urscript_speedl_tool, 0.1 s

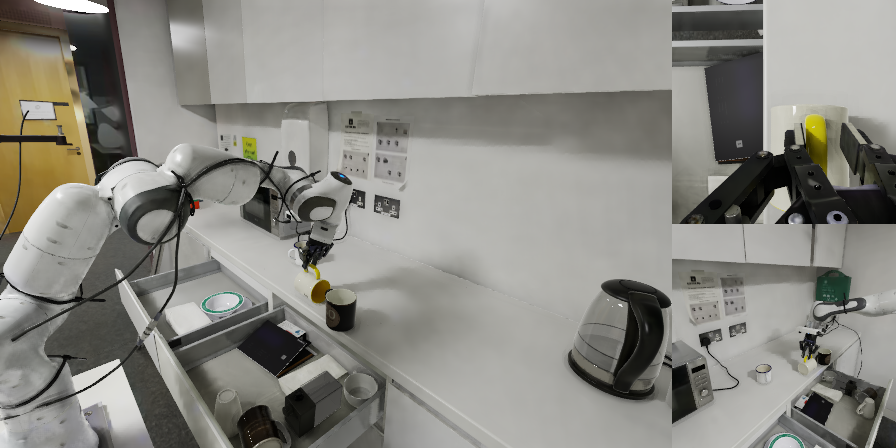R -77 468 997, -28 91 29, 74 2 67, 33. Camera 580, 1 31 95, 100 -2 0

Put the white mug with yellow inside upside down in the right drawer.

speedl(in_tool([0.013, 0.002, 0.003, 0.00, -0.77, 0.01]), a=5)
rq_move(161)
